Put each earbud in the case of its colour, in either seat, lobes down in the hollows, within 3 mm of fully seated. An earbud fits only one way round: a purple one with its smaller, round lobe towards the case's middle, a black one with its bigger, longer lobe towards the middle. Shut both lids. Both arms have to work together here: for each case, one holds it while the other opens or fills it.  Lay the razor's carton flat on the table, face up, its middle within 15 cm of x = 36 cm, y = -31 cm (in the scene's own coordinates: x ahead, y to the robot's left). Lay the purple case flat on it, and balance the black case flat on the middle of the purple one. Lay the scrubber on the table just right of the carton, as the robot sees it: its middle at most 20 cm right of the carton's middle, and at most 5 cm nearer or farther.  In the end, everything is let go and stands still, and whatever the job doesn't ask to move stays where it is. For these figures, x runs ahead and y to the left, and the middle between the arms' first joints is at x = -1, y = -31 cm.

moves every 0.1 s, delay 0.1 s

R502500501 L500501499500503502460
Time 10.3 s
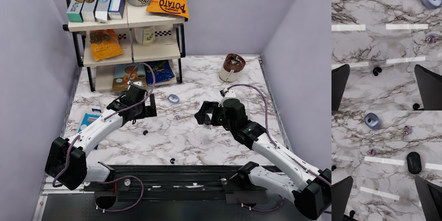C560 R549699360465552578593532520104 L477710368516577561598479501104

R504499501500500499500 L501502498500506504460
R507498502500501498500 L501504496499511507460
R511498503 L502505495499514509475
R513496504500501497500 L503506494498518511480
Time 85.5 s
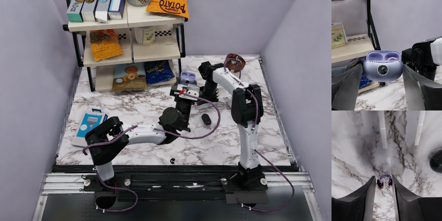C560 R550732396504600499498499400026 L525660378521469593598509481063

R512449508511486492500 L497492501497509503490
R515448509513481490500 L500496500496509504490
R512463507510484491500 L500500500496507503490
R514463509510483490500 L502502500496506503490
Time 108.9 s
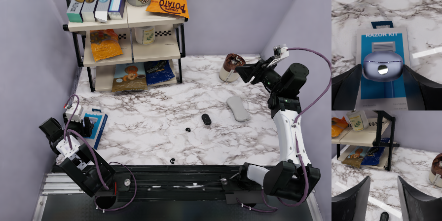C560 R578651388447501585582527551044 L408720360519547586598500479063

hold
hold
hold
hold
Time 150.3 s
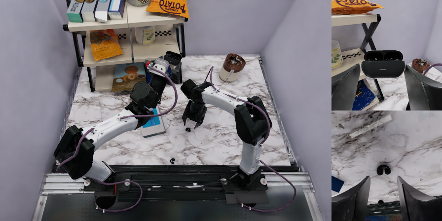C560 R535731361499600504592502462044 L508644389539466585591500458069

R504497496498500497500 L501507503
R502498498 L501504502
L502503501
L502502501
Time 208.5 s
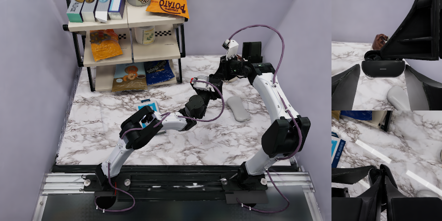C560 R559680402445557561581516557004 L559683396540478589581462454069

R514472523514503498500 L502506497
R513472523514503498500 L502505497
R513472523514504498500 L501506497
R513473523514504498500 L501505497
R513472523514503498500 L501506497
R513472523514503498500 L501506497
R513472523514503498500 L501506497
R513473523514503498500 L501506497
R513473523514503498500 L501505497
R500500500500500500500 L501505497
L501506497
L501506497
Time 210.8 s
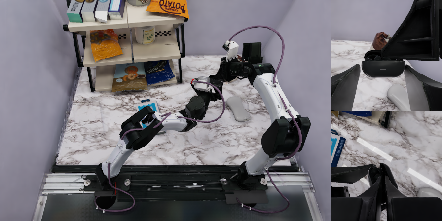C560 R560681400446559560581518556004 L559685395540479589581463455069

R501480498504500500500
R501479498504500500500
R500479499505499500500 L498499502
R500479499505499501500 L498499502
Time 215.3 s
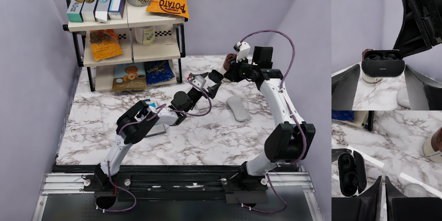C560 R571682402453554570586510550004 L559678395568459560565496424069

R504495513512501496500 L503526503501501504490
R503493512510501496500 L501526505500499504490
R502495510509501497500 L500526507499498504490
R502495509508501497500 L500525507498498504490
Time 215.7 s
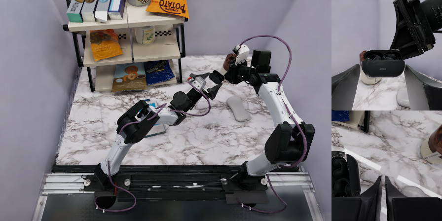C560 R572684404455551573587507549004 L560680394570459558563499422069

R500496507507501497500 L499516506498499502490
R498496506507500497500 L497506504
R497494505507500497500 L497498502
R499493505506500497500 L498497500
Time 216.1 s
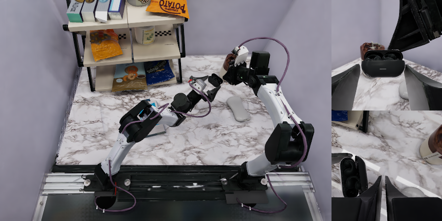C560 R571686403455551573587506549004 L559685396571462559564499423069

R501491506506501497500 L500497499
R502491507506501497500 L500497499
R502491507506501498500 L501497499
R501491507506501498500 L500497499
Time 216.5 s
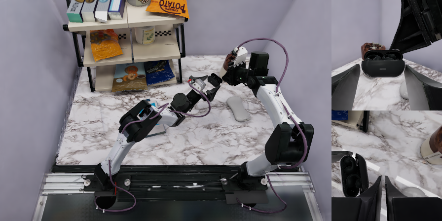C560 R571685403455551574587505549004 L559685396571462559564499423069

R501492506505500498500 L500497499
R501494504504500498500 L500497499
R501497502 L500497499
L500497499
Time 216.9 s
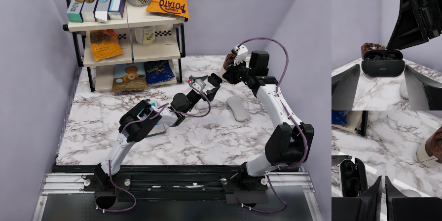C560 R571683405457548576587502549004 L559685396571462559564499423069

L500497499
L500497499
L500497499
L500497499
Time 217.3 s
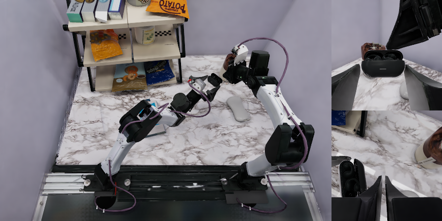C560 R571683405457548577587501549004 L559685396571462559564499423069

L500498499
L500497499
L500498499
L500498499
L500497500
L500498500505499503490
L500497499510498507490
L500497499516497511490
L501498499520496515490
L500498500523496517490
L500499501524496518490
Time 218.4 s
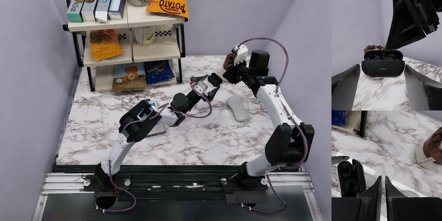C560 R571683405457548577587501549004 L559684395574461555565516425069

L500499502525495519490
L499499503525495519490
L498499504526495519490
L498500504525495520490
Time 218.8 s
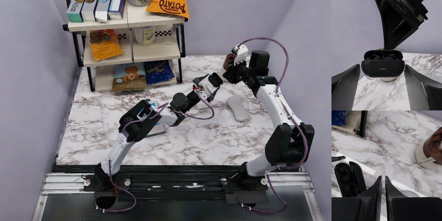C560 R571683405457548577587501549004 L560684394578461549562541433069

L499501504525494520490
L499501504525494520490
L500501503524495520490
L499500504523495519490
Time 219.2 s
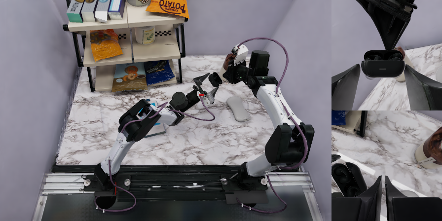C560 R571683405457548577587501549004 L560684394583464543555565447069

L498500505520495517490
L498498504518495515490
L498496504513497511490
L497495503508498507490
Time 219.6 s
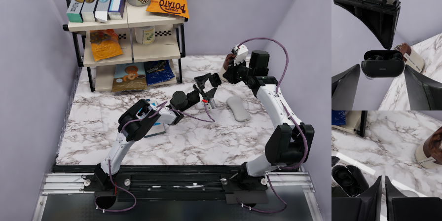C560 R571683405457548576587501549004 L560685394586468539547579461069

L497495504505498504490
L496496505503498503490
L497497505502498503490
L497497505501498502490
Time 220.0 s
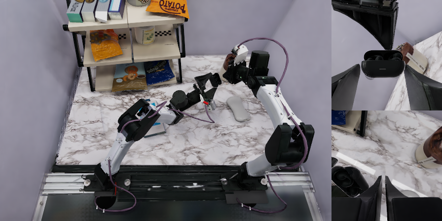C560 R571683405457548576587501549004 L560685394587469539545581464069

L497497504
L498497503
L499498501
hold
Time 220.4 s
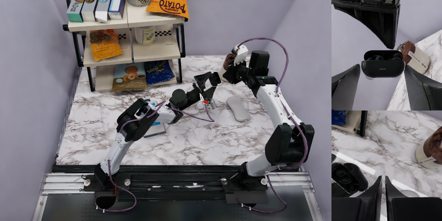C560 R571683405457548576587501549004 L559684395587470539544582465069

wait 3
L500500500495502496490
L500500500489503492490
L500500500484504487490
L500499500480504483490
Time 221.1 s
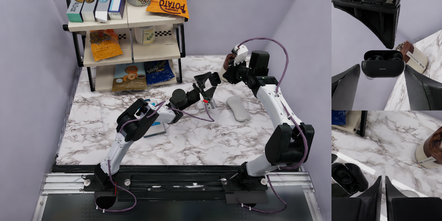C560 R571683405457548576587501549004 L560685395587470539546579459069

L499498501477503481490
L499499501475503479490
L500501501474503479490
L501502500474504478490
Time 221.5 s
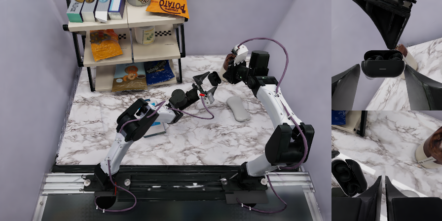C560 R571683405457548576587501549004 L559683396583466544556561443069

L502503500474504478490
L502504499474504478490
L503506498473504478490
L505507497473504478490
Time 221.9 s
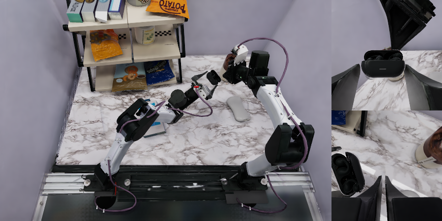C560 R571683405457548576587501549004 L557682397577462551563535431069

L506508496473505478490
L505508496474505479490
L505507497475504479490
L504508497476502480490
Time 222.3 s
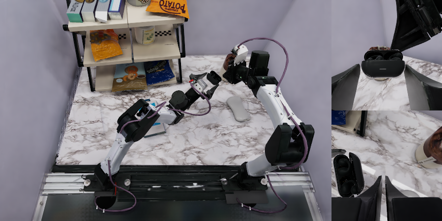C560 R571683405457548576587501549004 L558682397572461558565507424069

L505508497476501480490
L505508496476501480490
L505508496476501481490
L504508497476501482490
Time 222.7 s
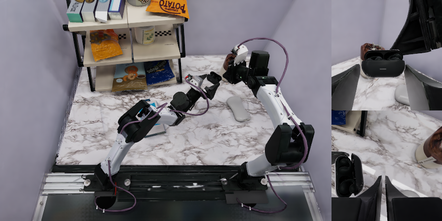C560 R571683405457548576587501549004 L558682397565462565563481425069

L504508497478501484490
L504507497479501485490
L504504496485501489490
L504502495490501492490
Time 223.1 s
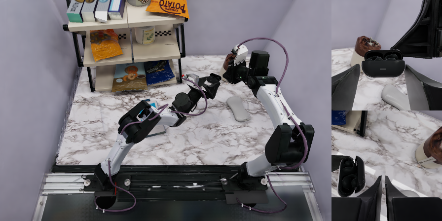C560 R571683405457548576587501549004 L558684397561466572560460431069

L504501494494501495490
L504501494496501497490
L505501494498501498490
L505501493
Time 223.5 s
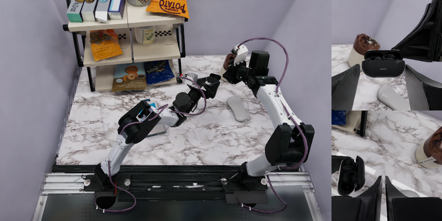C560 R571683405457548576587501549004 L558684398559467573559455433069

L504501494
L503501496
hold
hold
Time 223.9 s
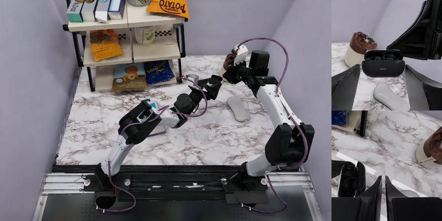C560 R571683405457548576587501549004 L559685396560468573557454432069

hold
R502487504
R503473507501500501500
R506457512503500502500 L500485504508499499490
R508447517506500503500 L501469507515498498490
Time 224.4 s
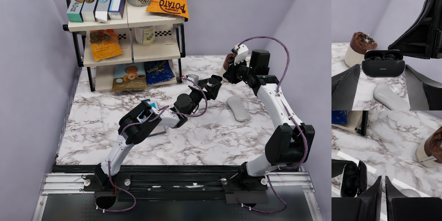C560 R571678405456547576587501550004 L559684396560467573558454432069

R510448518506500504500 L503456509522497497490
R514452518505501504500 L505447511527496496490
R514458517504501505500 L505452512529495497490
R513461516505501506500 L505467513527494501490
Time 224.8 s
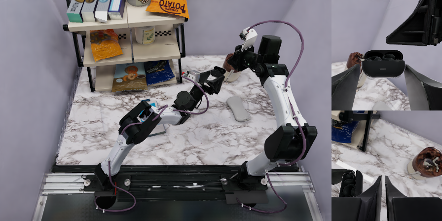C560 R573660410454538580586498550004 L560667397554448566557464426069

R512466514505501506500 L505478515525492504490
R512468515505501507500 L506480515525490505490
R511470515505501506500 L506478514525488505490
R510471515505501506500 L506479513524487505490
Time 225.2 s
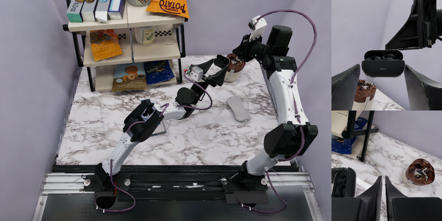C560 R576650414452530583586499550004 L561656400548433557562481424069

R508475513503501505500 L506483513523485507490
R507479511502501505500 L506487513521483508490
R506484510501501504500 L506494513519481509490
R506490508500501503500 L506501513517481510490
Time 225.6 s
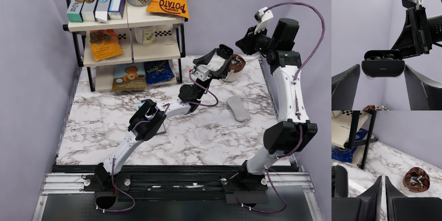C560 R577643416451525583586499551004 L561645401541422547572496431069

R506494507 L507508512513484510490
R506495507 L508511511512482511490
R506495507499502502500 L508512510512481511490
R507494507499502502500 L509511510513478512490
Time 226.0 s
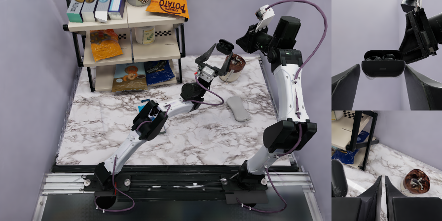C560 R576642416450525583586500552004 L561642402537417543582507444069

R507495507499503501500 L510512509512477513490
R507497506499503501500 L512515507511476514490
R507498506499503501500 L513517508509476515490
R507499507 L514519507507476516490
